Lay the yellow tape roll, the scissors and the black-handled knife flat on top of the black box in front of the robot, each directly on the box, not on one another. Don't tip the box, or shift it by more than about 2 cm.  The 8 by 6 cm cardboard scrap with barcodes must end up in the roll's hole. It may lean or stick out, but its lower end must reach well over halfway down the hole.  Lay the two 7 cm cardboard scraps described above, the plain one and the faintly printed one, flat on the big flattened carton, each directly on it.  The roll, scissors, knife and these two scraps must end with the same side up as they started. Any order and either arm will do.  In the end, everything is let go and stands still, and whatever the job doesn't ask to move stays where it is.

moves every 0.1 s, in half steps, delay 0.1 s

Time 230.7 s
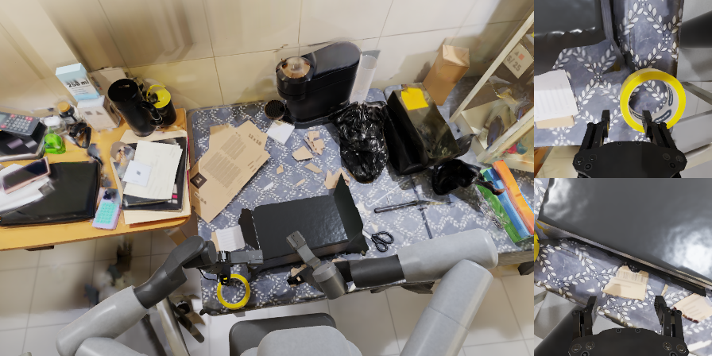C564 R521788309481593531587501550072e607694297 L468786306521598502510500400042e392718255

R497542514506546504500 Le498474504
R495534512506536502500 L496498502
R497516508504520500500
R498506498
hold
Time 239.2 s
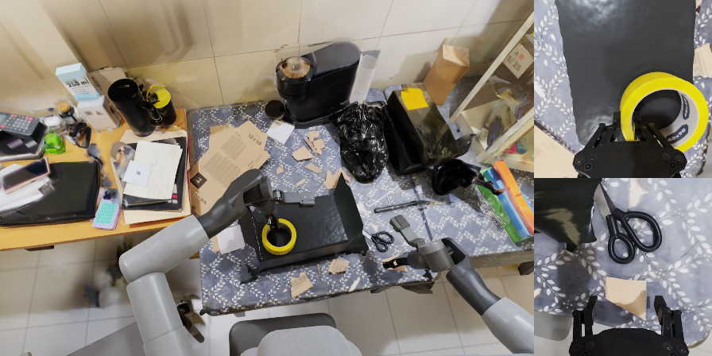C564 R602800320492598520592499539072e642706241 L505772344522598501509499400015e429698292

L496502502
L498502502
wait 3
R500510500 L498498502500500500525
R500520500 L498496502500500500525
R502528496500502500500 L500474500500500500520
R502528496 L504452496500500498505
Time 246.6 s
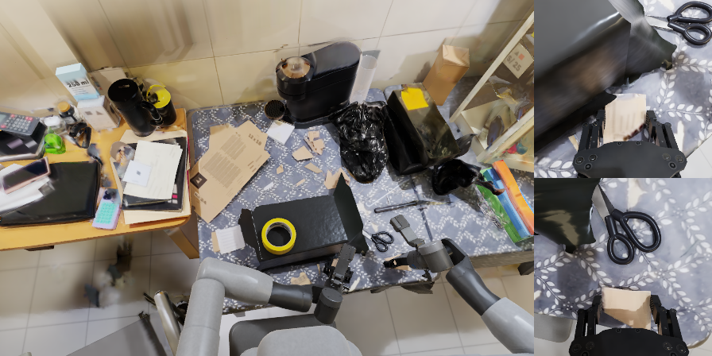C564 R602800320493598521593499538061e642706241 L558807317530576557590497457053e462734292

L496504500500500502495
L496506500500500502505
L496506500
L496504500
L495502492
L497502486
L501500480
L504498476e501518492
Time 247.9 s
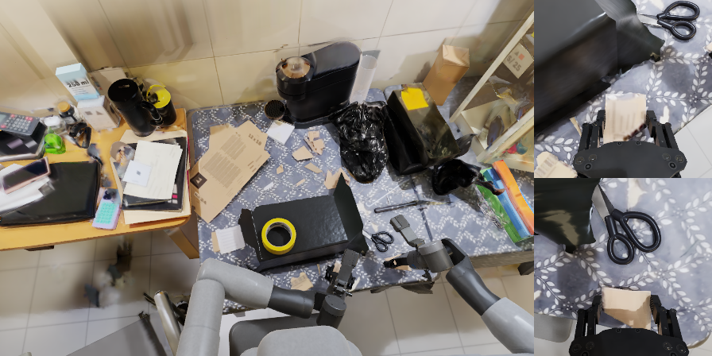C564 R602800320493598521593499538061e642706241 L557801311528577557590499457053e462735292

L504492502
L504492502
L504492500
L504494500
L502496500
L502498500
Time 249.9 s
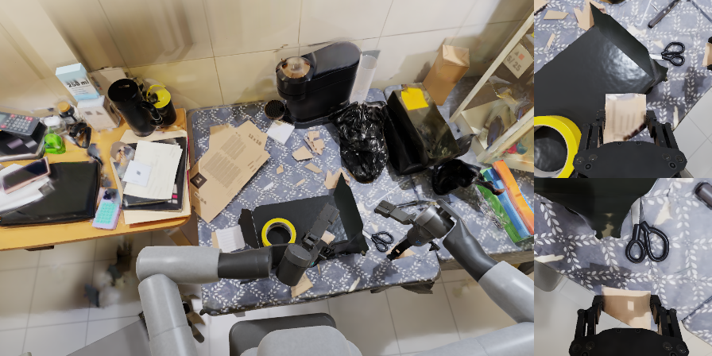C564 R598782324491600500569507572061e638693258 L536759330538580548582496443053e432709293

R460398509507426520500 L398502631503480508500
R431424519511432519500 L398504633504480506500
R404468534513452515500e483494547 L396516629502480504500
R386498540511464511500e474502566 L394524625502480504500e483528489
R376508540509464509500 L389544615502482502500e485540489
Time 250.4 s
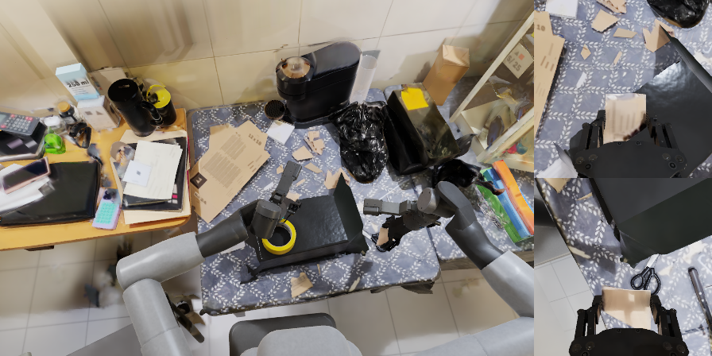C564 R581765330476597499521506598061e635688263 L511760363525579556590502456053e423708290

R374508540507464508500 L393560607500484498500
R376508542504466506500 L388574596500484500500
R379508544502466504500 L389582587500486502500
R385516544502468504500 L389594579500486502500
R390522541502470504500 L391596577502486502500
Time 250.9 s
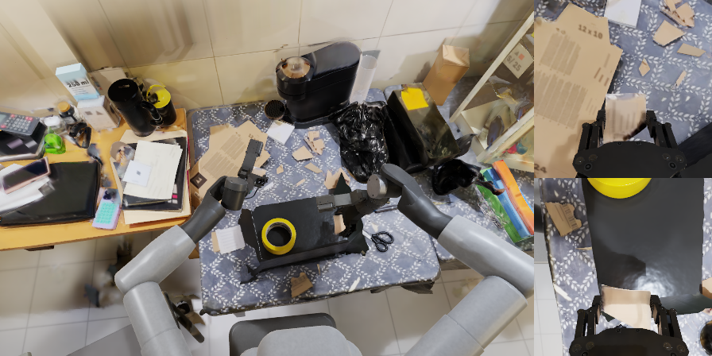C564 R548767341471595496488501599061e619684285 L484775390518577561595504468053e422715288

R435538524502482502500 L406598564500488500500e524544504
R475548512500494500500 L417598554500490500500e535546508
R498546504 L454584529500494500500
R500538500 L476570508
R504522500 L498552498
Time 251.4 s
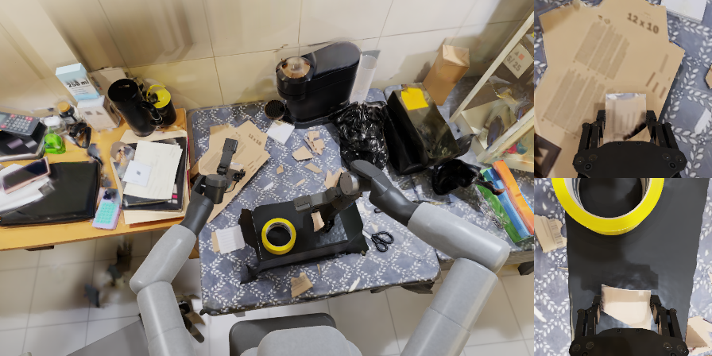C564 R536775345470595493477500597061e608687296 L466795404513576564597505475053e428723290

R504508500 L498542496
R502500502500500500514 L500524496
R502496502500500500512 L500512496
R514472501500500500508 L500504498498500500515
R524446502 L500500498498500500515
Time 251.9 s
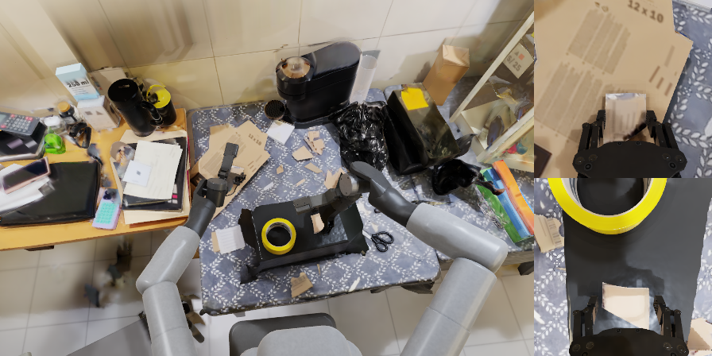C564 R536776345470595493477500597071e609688295 L465801404512576564597505475055e430726290

R559440514504500496500 L505472488500500500515
R590446520507502491500 L509442479500500498507
R614474525509506489500 L518406469500504498500
R622500526509504487500 L529384460498506500500
R626512524509504485500 L563392446496518500500e467478486
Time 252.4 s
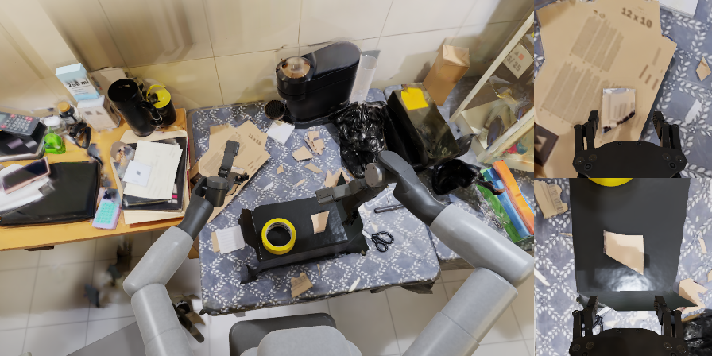C564 R556765350476597499478496597072e616683288 L468789398513577562597505474071e424722288

R624510528509506485500 L588408436494528500500e484482495
R624510526509506485500 L606432429490534501500
R626512526509506485500 L610442429488538503500
R624516526509506487500 L617450426488542503500
R624520528509506487500 L617452426488542503500
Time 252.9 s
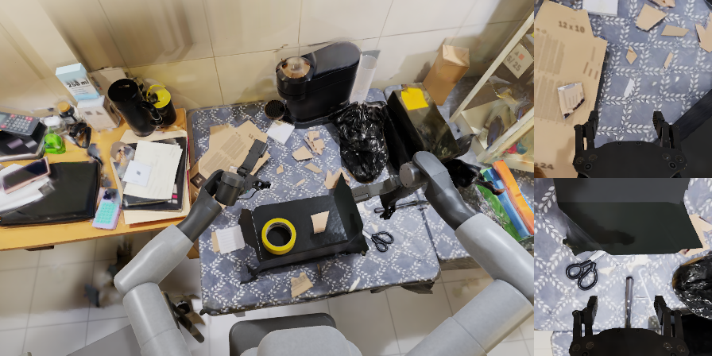C564 R587768357489599508480489597072e624685281 L492769381527583549586503448071e422714288

R616542528507504488495e517536491 L613468424488544505500
R606562529505504490495e512544503 L613480422490548505500e541442521
R580590525502504496490 L603500423492550505500e543440519
R562606524500502498490 L592512430494548506500
R543596515498502498490 L586526430494548506500
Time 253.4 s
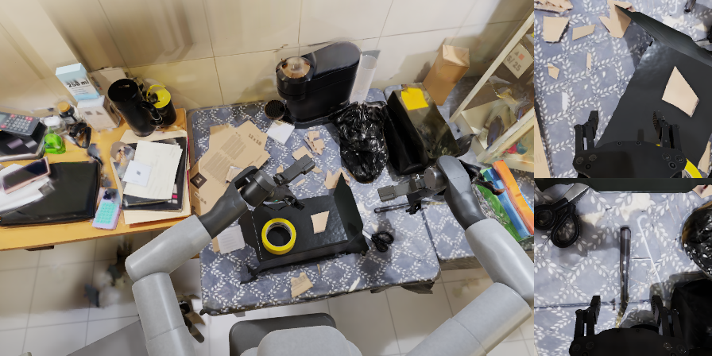C564 R612782365496599515481485597063e626692280 L521764361541587527556499417071e432703294

R535578510498502498490 L588530430496550506500
R520542505498500498490e495530512 L566526444496538506500
R510516499498502498490e502518502 L553520456496530504500
R500500500500502502490 L525510482498514502500e528482504
R504500498500500500492 L506504496e510486501
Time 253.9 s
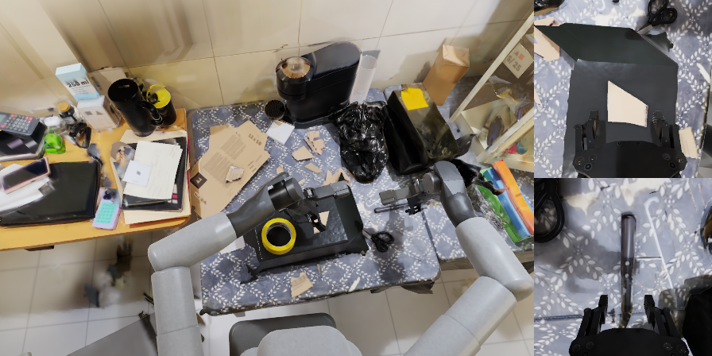C564 R617795368497599514482485597045e624699285 L540770346544589508524497403071e444698297

R504502496498500500495 L494502504
R502502496
hold
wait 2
R502518504 L496526496
R505534508500502500500 L492550495500502502500
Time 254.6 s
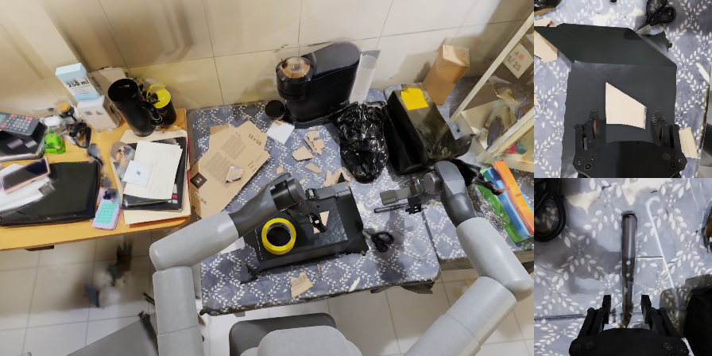C564 R617795367497599514482486597039e623700285 L540771346544590508524498403071e446697297

R505542510 L491550493
R505540510500504500500 L496536496
R502534506 L500520498500500500494
R500526502 L500514498500500500494
R498516502500500500494 L500506498500500500488
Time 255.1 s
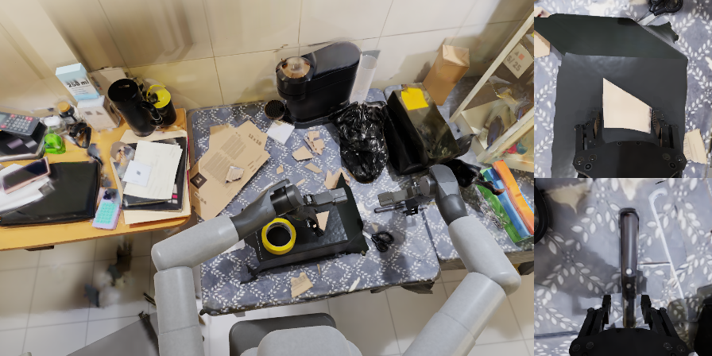C564 R618805369498599514484486598039e620704289 L539779346543590508523498403068e445700297

R498510502500500500494 L500504498498500500488
R498504504502500500488 L498504500498500500488
R500500502502500500488 L498504500500500500489
R500500500500500500488 L498496500500500500494
R500500500500500500488 L498488500500500500494
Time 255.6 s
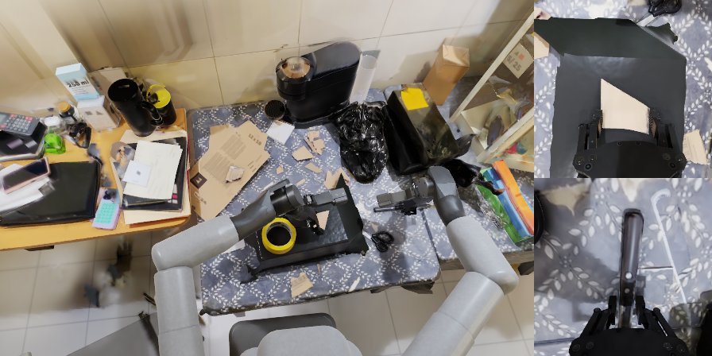C564 R618806369498599514484486598023e620705289 L539779346543590508523497403061e445700297

R500500502500500500488 L498468500500500500494
R500500500500500500489 L500448500500500500504
R500486500498498506494 L502460502
R498472500497498514494 L502482502
R504476504501500510494 L500496500
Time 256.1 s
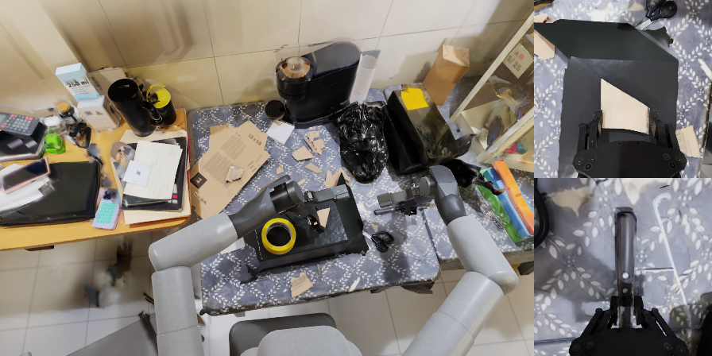C564 R618805369494599512483487598020e620705289 L539773345543590508523498403061e445697297

R504490504502502502504 L500496500
L500496500
L500496500
hold
hold
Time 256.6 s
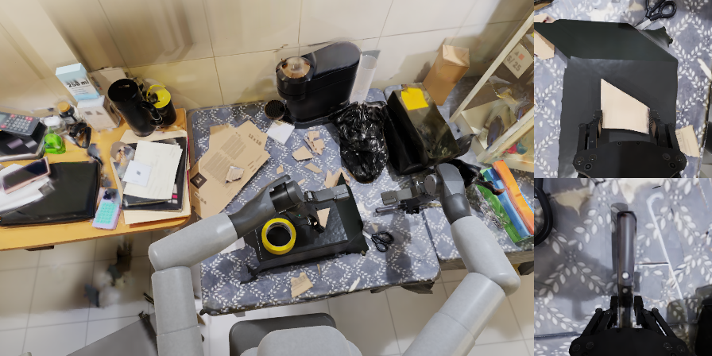C564 R618803369492599513484486598020e621704288 L539772345543590508523497403061e444697297

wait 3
R485498489 L481492517500488500500
R470496478 L460486535502476500500
R454466469 L432478561504462498500
R446438469 L416474570502452498500
R437406482 L403478575502448498500
R433390490 L402484571500450498500e459500485
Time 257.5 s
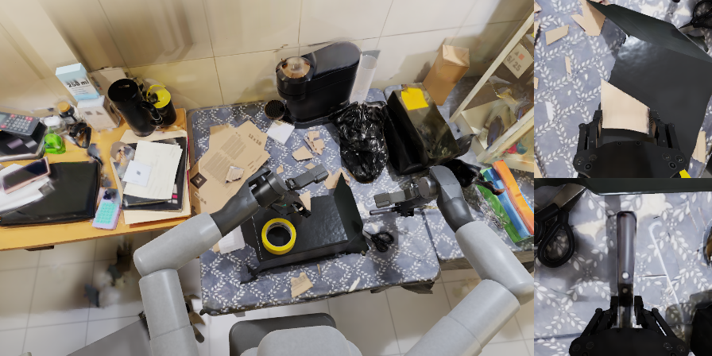C564 R609794363492599513485486598020e625699283 L523767359539589523552499415061e435699295

R420388497502496502500 L392502563500454500500e459496485
R406400496502494500500 L382512564502456504500
R389422493500494500500 L379530550500460502500
R379436494 L382542540500464502500
R373462490500496500500 L380552534500466504500
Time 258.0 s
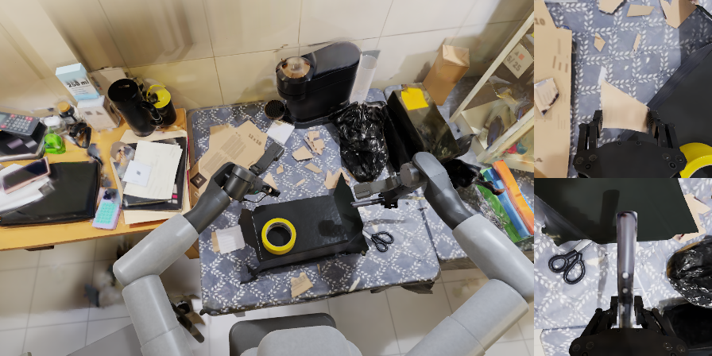C564 R586770362492599513483486598020e623689283 L495768374527589537581500442061e425701290

R367480491 L382556532500466504500e471512484
R365498489500496500500 L382560530498466504500e475514486
R365506489 L378558532500468506500
R365508489498496500500 L380560530500468504500
R365506491 L380566528500466506500
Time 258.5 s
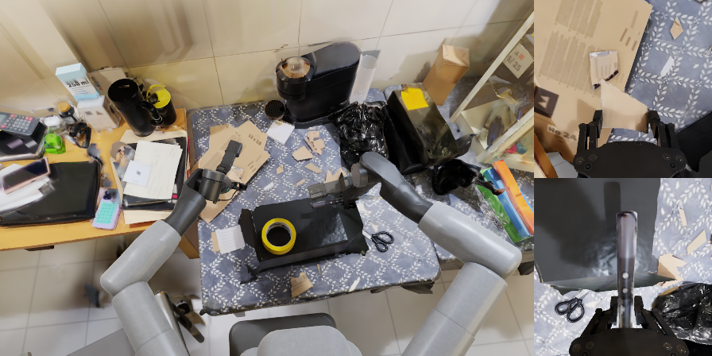C564 R552767360492599513482486597020e609686294 L465781383513589544595502468061e418706287

R365506493 L413566522500476504500
R365508491 L449566509500486502500
R367512491500498500500 L478562501498494502500
R369514493 L494560498
R414530496 L502548498
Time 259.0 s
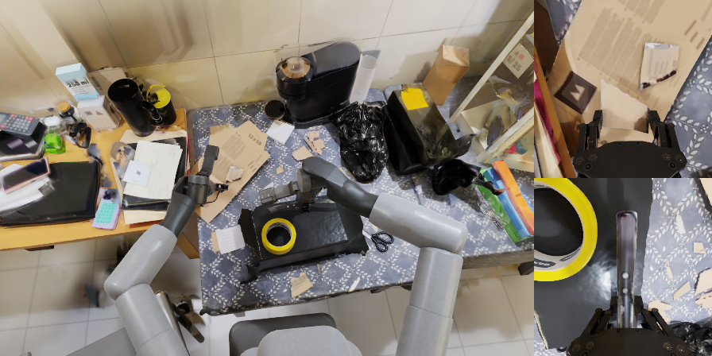C564 R518769358492599513480486597020e588687304 L449795388504589546598505483061e418712286

R460542499 L500540496
R494542500 L502524496e502520498
R498536496 L502512496e500514498
R502520498 L502504498
R502510498 L498504498
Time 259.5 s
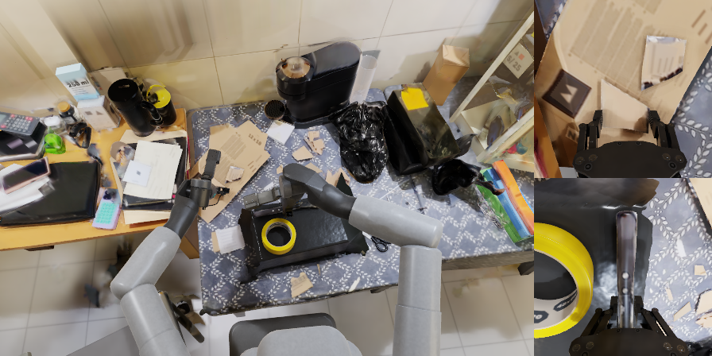C564 R509777357492599513480485597020e579692307 L449801387504589545598505483061e419716287

L498504498
L498504498
hold
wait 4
R500498502500498498516 L500498500500500500514
R500494502500498498516 L500496500500500500512
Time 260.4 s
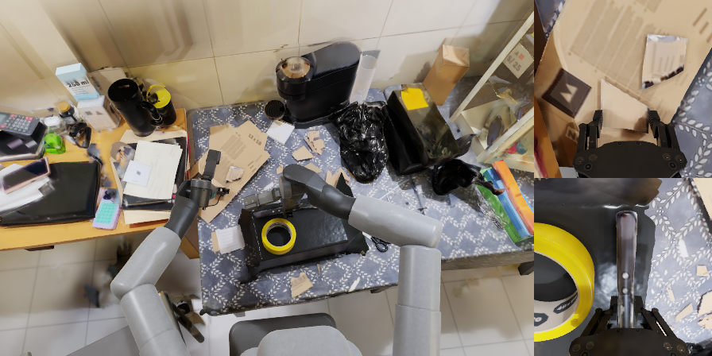C564 R509777357492599513480486597022e580692307 L449801387503589545598505483062e419716286

R506466498500500500511 L505468490500500500508
R512442495 L513442479
R549434491 L525404454504508500500
R585438484 L533382428506516500500
R615466482 L545406397506536498500
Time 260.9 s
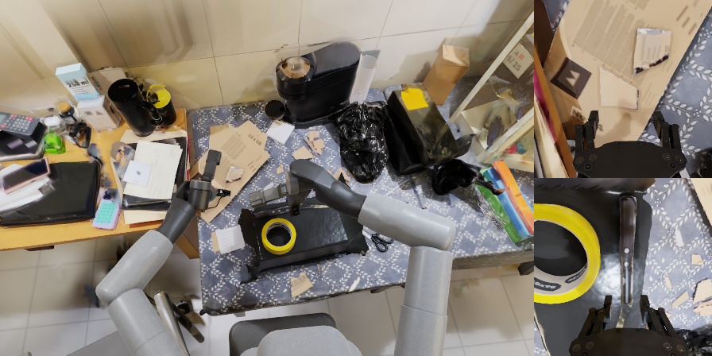C564 R516767356492599513480486597035e586687304 L451789379504589545598506481071e411712281

R627492480 L554440376506552496500
R633506477 L555468360500556496500e432494416
R631506477 L555476360500558496500e447496421
R631506477 L559478360497560492500
R631506477 L555478356494560494500
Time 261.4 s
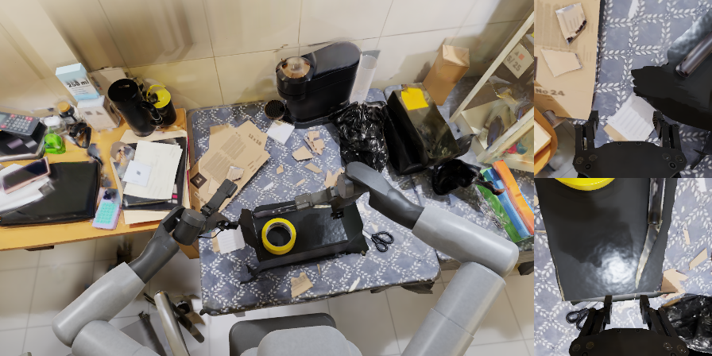C564 R549765352492599513480485597035e612684291 L464777347527588540578504438071e395706262

R631504477 L555474358494562494500
R631504477 L557474358493564492500
R627518480496506504500e558516430 L559476362491564489500
R625530482494512506500e548524435 L561478364491564487500
R605560487491528513495 L576496383495550484500
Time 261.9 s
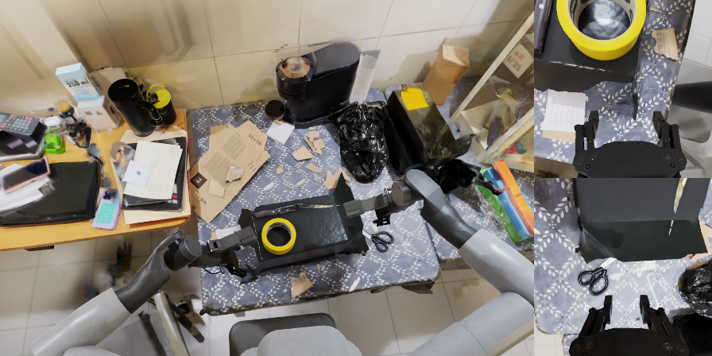C564 R583768347491599512482486597035e629688274 L479771310550586510531494405071e389703250

R581584489489540519495 L593514398497536480500
R551600491485546521495 L610544431498512476500e510548529
R530602494483546521495 L616566464500488476500e519568541
R518584497487536517495 L617586488504470476500
R516566499491528513495 L616598502508460475500
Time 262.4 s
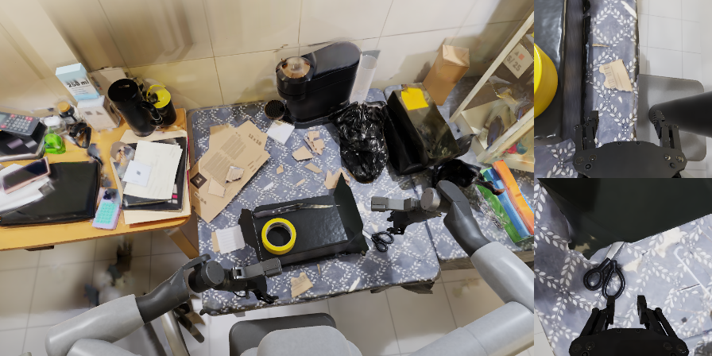C564 R597789346477597508519497598027e634697269 L505780296566575508520494402071e392712255

R508534499496516506500 L591598508509460479500
R504510498e502512500 L565592514509462485500
L532554506504478494500
L515520487e510528497
L504500498e502510494
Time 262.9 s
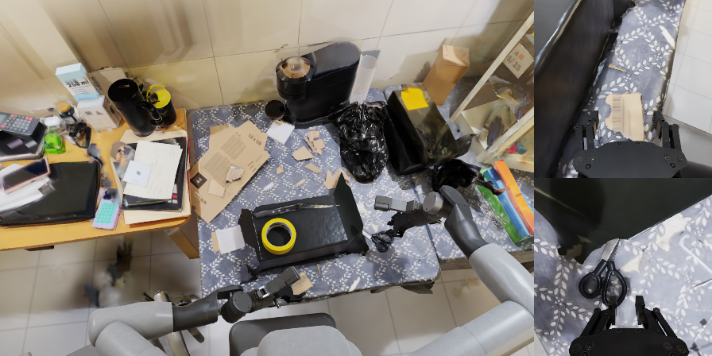C564 R599796346474596508529500596024e634700270 L521799301568565535547498412071e401731263

hold
hold
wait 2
R500516500 L500518498
R500532500 L498536496
R500542500498502500500 L497534492
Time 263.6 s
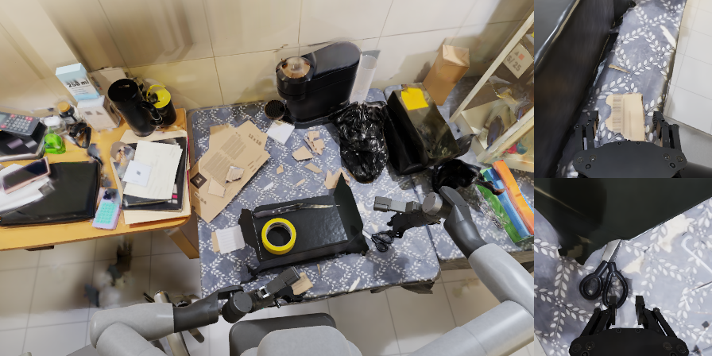C564 R599797345474596508529500596024e634701270 L521800301568564535547498412071e401733262

R502542498 L500522494
R502530498 L504516498
R502518498 L504518498
R500512502 L502514498
R502512502 L502510498
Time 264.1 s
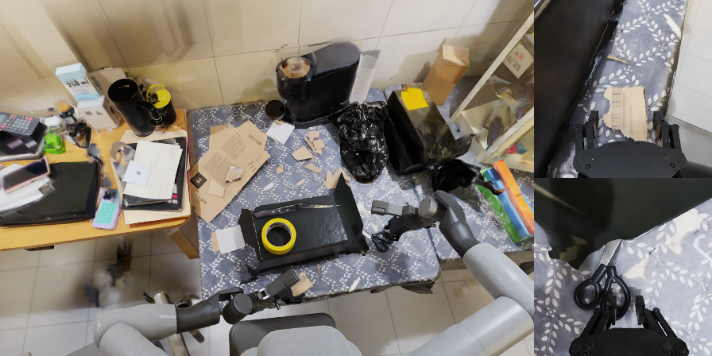C564 R599805345474596507529501596024e633702273 L521806300568564535547498412071e402735262

R502512502 L502506498
R502514500 L502506496
R500510500 L502504496
R500504500 L502504496
L500504496
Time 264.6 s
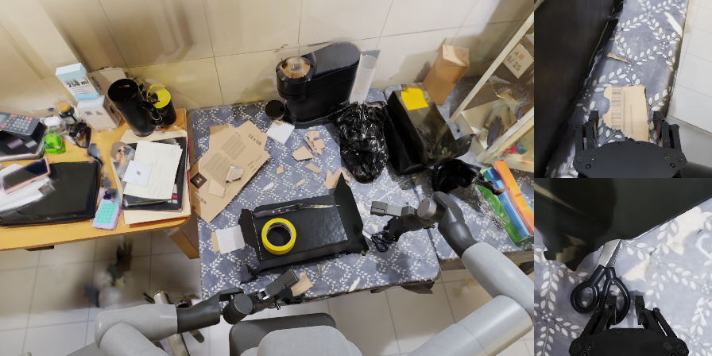C564 R599807345474596507529501596024e632703273 L521807300568564535547498412071e402735262

L500504496
L500504498
L500504498
L500504498
L500504498
L498504498
L498504498
L498504498
L498504498
L498504498
R502504500500502500477 L498504498
R502504500500502500477 L498504498
R502502500500500500489 L498504498
R502502498500500500489 L498504498
R512500493500500500489 L498504498
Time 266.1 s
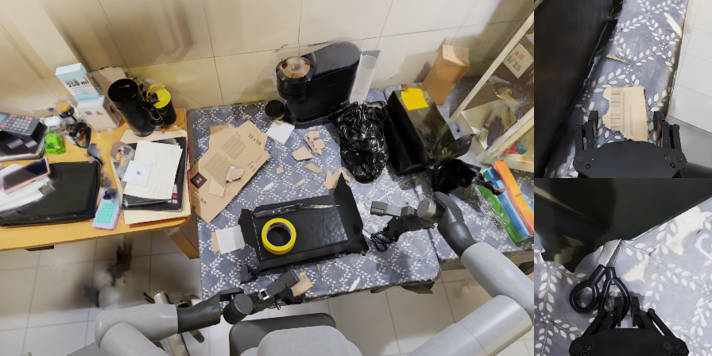C564 R599807346474596508530500595012e632703273 L522807300569564535547498412071e402735262

R519498489 L498504498
R527496484 L498504498
R529496484 L498504498
R545496481 L498504498
R559496478 L498504498
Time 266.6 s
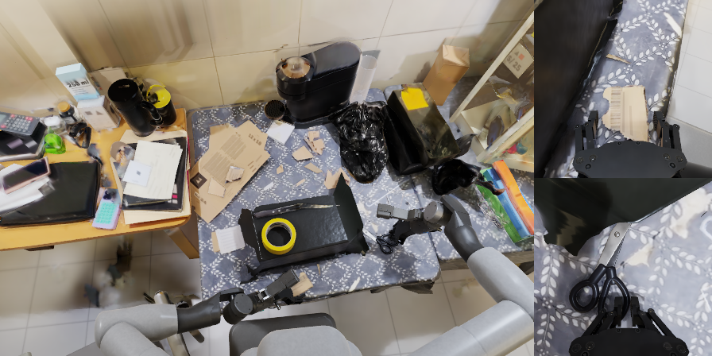C564 R604807342474596508529501596011e634703270 L522807300569564535547498412071e402735262

R569496477 L498504498
R571496477 L498504498
R571496477 L498504498
R571496477 L498504498
R543498487 L498504498
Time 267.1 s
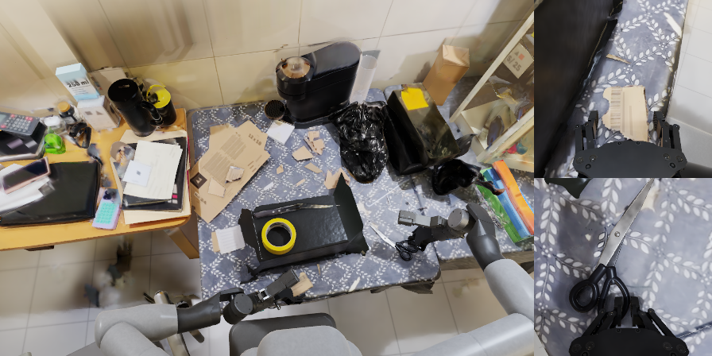C564 R620806336473596508529501596011e638704262 L522807300569564535547498412071e402735262

R516498497 L498504498
L498504498
L498504498
L498504498
L498504498
L498504498
L498504498
L498504498
L498504498
L498504498
L498504498
L498504498
R500468502500496500490 L498502498500500500495
R500438502500494500490 L498502498500500500495
R497396510502490502490 L498502498500500500495
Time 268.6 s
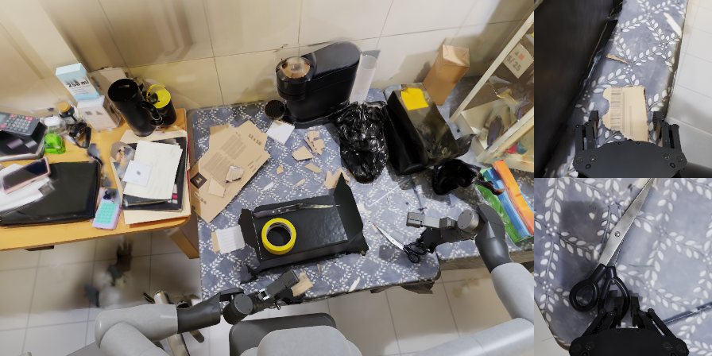C564 R625802334474596506528502596011e639703260 L522807300569564535547498412069e402735262

R495370510502486502490 L498502498500500500495
R479360519504486502490 L498502496500500500495
R463366518504484502490 L498502496498500500495
R419408521504482502490 L498502498498500500495
R389448521502480500490 L500502498500500500495
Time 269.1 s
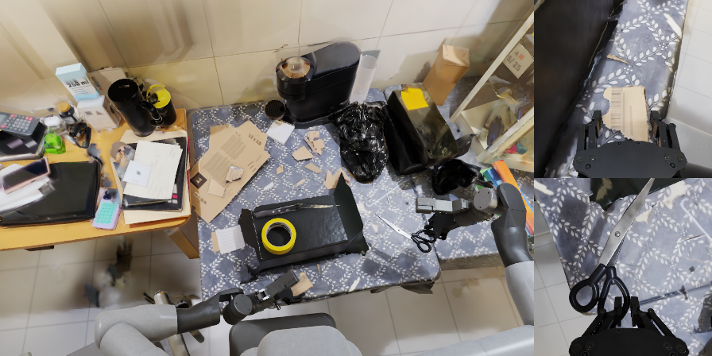C564 R619772337472596503516501599011e639698257 L521807300569563535547498412063e402735262

R365482519502480502490 L500494498500500500495
R363498519502482502490e477486552 L500486498500500500495
R361506515500482502490e470488562 L498466500500500500495
R359504519500482504490 L500446506502498500509
R361504517500482502490 L503454514
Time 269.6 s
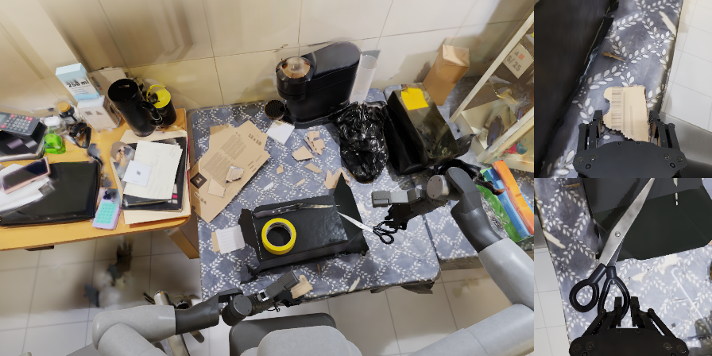C564 R585768342470595500501500600011e633691269 L521804298568565533547496412061e401734261

R363506517500482502490 L505476512
R363508517500482502490 L501488510
R365512519500484502490 L501488510
R411528512500488502490 L503490510
R456544507 L503490510
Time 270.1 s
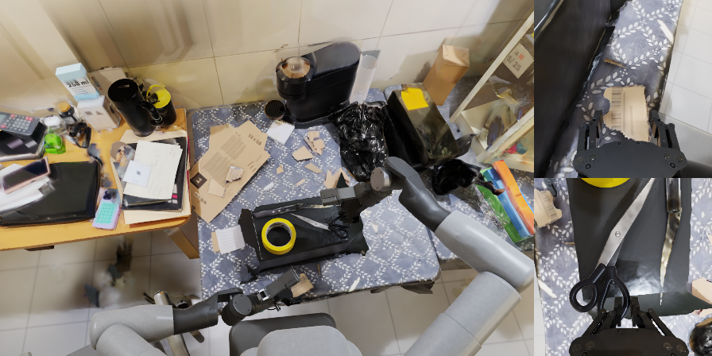C564 R551770347468595496486500599011e619688287 L521801299568565534547497412061e400733261

R486544503 L503492508
R492536499 L502494504
R498518500 L502496502
R500508500
hold
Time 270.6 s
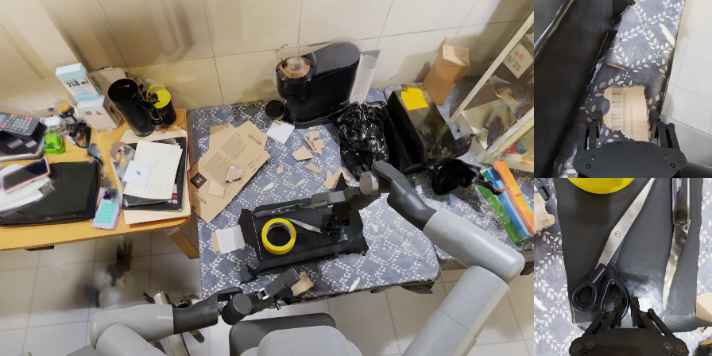C564 R548777347468595495485500599011e616690291 L521800300568564535547498412061e400732262

hold
hold
R498498500500500500514 L498464502498514506500
R498496500500500500512 L496426504495528514500
R504482500500500500509 L489376517497536520500
R510468501 L485348517500540526500
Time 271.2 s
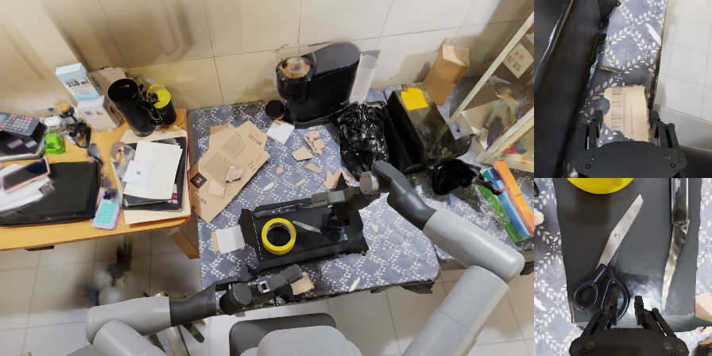C564 R548777347468595495485500599022e616690290 L521791299567571522535496406061e400725265

R524448504 L480342529506538530500
R534434506 L478350537508534530500e529400550
R573446517502508502500 L466386564508526534500e539392546
R608466523500514506500 L460416587508520536500
R628484524498518506500 L443454612505516542500
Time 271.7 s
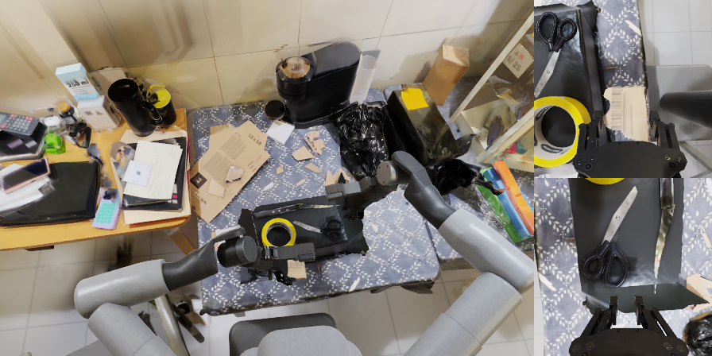C564 R559765349467594496487500599022e620687285 L514758307549587504503502400061e407700277

R628488524500516506500 L436478626503514546500
R605492517500514504500 L441500612499508540500
R583494515500512502500 L452510591494504530500
R541498507 L473510550495502516500
R514500503e498492500 L491502519
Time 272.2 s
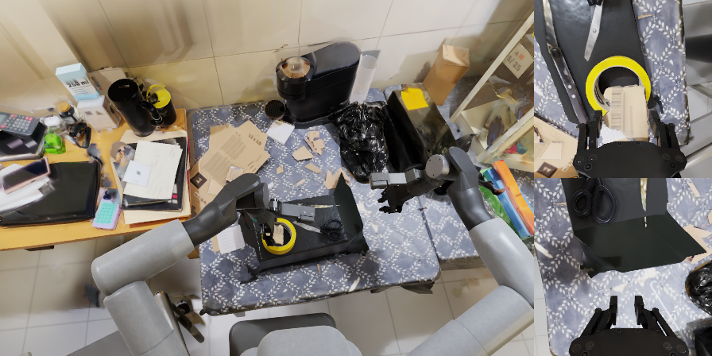C564 R585762354463593500499500600022e627689278 L501755331519598499491500400061e424679285

Re496490502
hold
hold
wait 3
L504516500501498508500
L508530499501498516500
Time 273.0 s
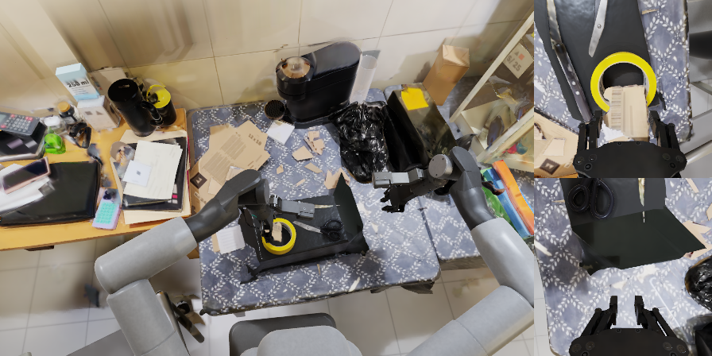C564 R586762354463593500499500600022e627688278 L500756333517599499492500400061e427678286

L512538499501500520500
L512538499501500520500e559484514
L512538499501500520500e563482512
L508534503503500520500
L506522502501498512500
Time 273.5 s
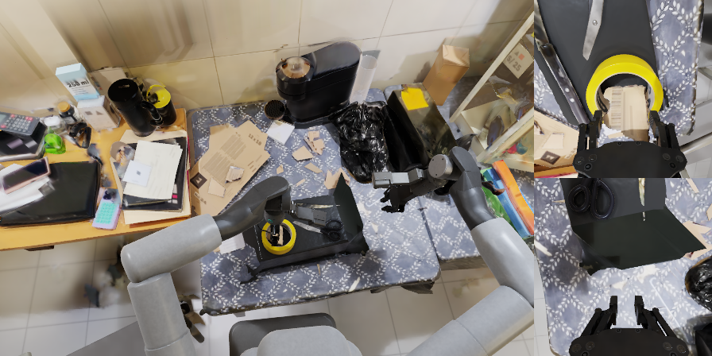C564 R586762354463593500499500600022e627688278 L503764333500600500492500400061e439676290

L502508500
L500500500500500500514
L500498498500500500511
L498474498499500488507e477478483
L496452498498500476500e450474473
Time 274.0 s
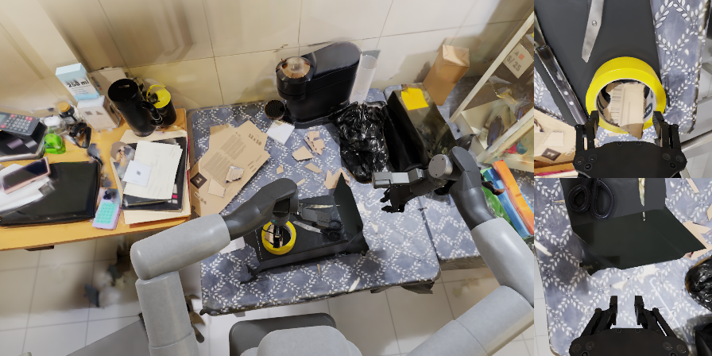C564 R586762354463593500499500600022e627688278 L504765332498600500492499400070e441676289

L452440507502492468500
L422442501499486460500
L394454501500480462500
L384470498500478468500
L400482497500482476500
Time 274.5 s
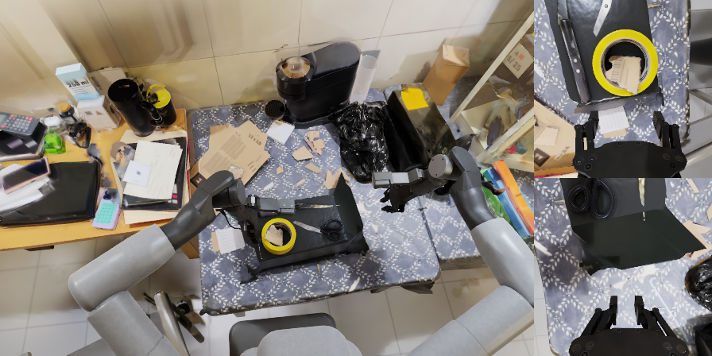C564 R586762354463593500499500600022e627688278 L487753333527596501502501400071e416675277

L422486497501486482500
L460492499499492490500
L486498499
hold
hold
